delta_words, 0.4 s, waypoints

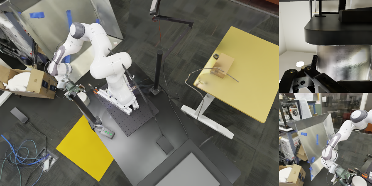R -461 1239 596, 69 0 -72, 72 0 69, 87. Camera 1280, -1 89 46, 100 1 0

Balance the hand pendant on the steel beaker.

R left 70 up 22 away 63 tipaway 3 ccw 4 open 1
